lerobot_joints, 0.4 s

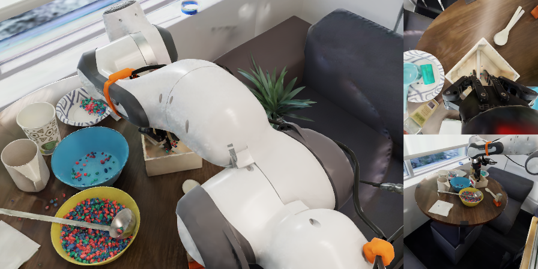R joints -5 51 -10 -57 0 95 -29, 692 -160 40, -26 -8 -96, -28 96 0, 28. Camera 130 184 787, 53 -41 -74, -63 -78 -2
{"j1.pos": -5.0, "j2.pos": 51.1, "j3.pos": -9.5, "j4.pos": -57.1, "j5.pos": -0.5, "j6.pos": 94.6, "j7.pos": -28.5, "grip.pos": 32}

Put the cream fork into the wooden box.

{"j1.pos": -6.5, "j2.pos": 28.9, "j3.pos": -8.4, "j4.pos": -84.9, "j5.pos": 4.2, "j6.pos": 114.1, "j7.pos": -32.6, "grip.pos": 32}
